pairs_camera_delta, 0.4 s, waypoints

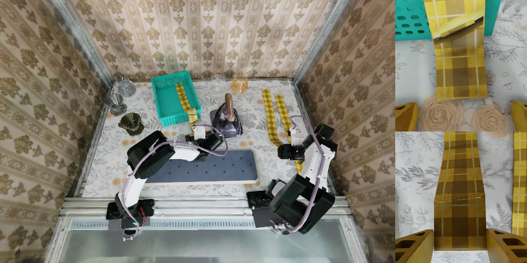R 397 95 821, -6 15 99, 100 1 6, 44. L -1 15 961, -16 -47 87, 98 -19 8, 76. Camera 852, -3 -50 -87

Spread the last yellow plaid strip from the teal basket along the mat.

R: position x=+12 y=+50 z=+11 rotation rx=-5.8 ry=+3.6 rz=-2.7 grip=-44 | L: position x=+1 y=+3 z=+2 rotation rx=-1.1 ry=+0.1 rz=+0.2
